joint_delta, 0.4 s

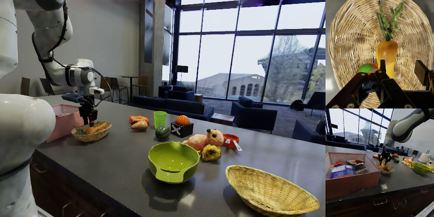R joints 28 9 1 -128 0 138 37, 471 266 74, 0 0 -100, 15 99 0, 50. Camera -127 -444 382, 89 39 -23, 41 -91 4

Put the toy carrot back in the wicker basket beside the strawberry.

R518437510572501358530538
